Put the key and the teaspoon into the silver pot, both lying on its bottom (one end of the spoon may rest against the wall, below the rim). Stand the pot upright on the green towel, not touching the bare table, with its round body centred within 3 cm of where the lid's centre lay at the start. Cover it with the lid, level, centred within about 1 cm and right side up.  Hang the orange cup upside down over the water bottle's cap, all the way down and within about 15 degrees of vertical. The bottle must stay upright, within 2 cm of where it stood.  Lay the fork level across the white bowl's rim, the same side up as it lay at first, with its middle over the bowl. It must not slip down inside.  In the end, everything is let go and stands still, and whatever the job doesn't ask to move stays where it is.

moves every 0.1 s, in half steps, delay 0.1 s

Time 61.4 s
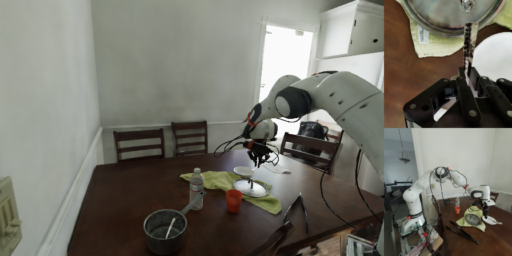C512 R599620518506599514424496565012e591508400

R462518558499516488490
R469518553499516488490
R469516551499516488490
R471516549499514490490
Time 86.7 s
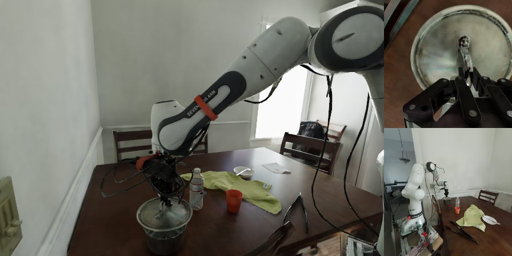C512 R476605396501600500412500548014e572482352

R499540506
R493540507
R489540509
R487540509
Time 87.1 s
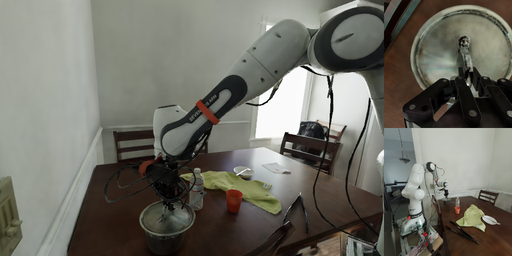C512 R479608395501600500412501548014e572482352

R485538509
R485538509
R485536509
R485534509
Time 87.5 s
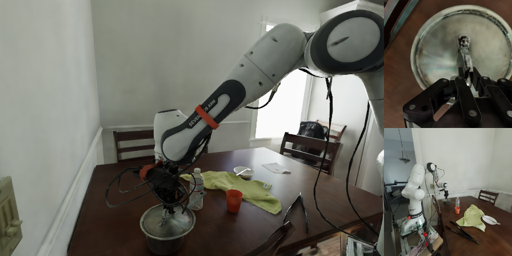C512 R479611395501600500412501548014e571483353

R485528509
R485524509
R485520509
R485518509
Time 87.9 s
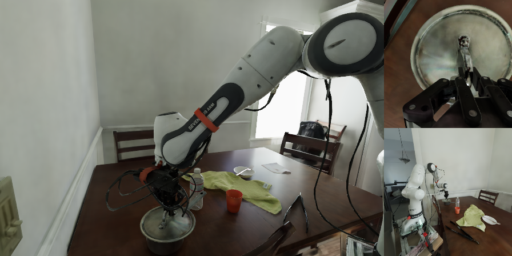C512 R479613395501600500412501548014e570484353

R485516509
R485516509
R487516507
R489512507
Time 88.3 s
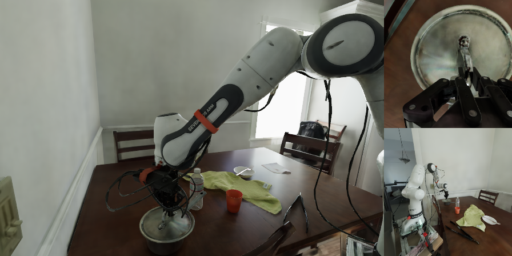C512 R478614396500600501412500548014e569484353

R491506505
R494502503
R494502503
R496502502
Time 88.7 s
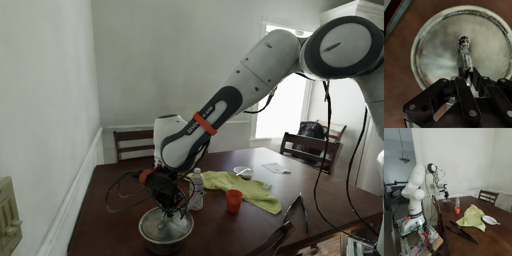C512 R477615396500600501412499548014e569485353

R498502502498498500534
R500502500498498500534
R500502498498500498533
R502500496498500498524
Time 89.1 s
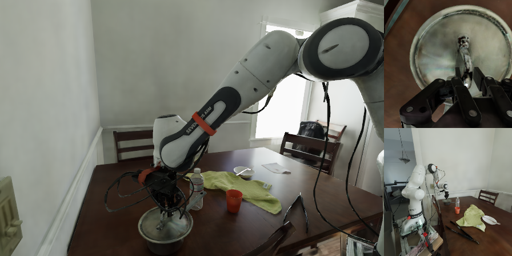C512 R477615397499600501412499548028e568485354

R502500496498500498515
R505498494498500498506
R504496496
R504496496
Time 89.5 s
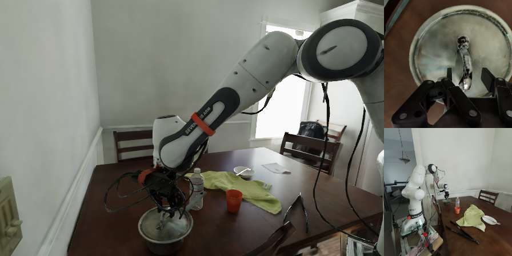C512 R477616397500600501412500548047e568486354

R502498496
R502498498
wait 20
R504472500
R504444502
